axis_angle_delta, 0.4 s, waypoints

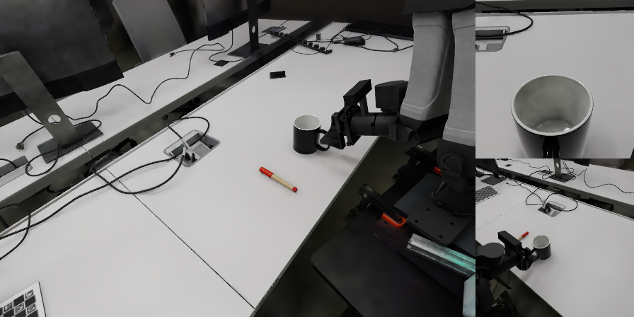R 316 -27 65, 91 20 -35, 21 -98 -1, 42. Camera -26 458 527, 66 -34 -67, -57 -81 -14

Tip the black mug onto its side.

position: 1.2 0.3 0.7; rotation: 0.19 -0.98 0.08 3.6; gripper: 0.0
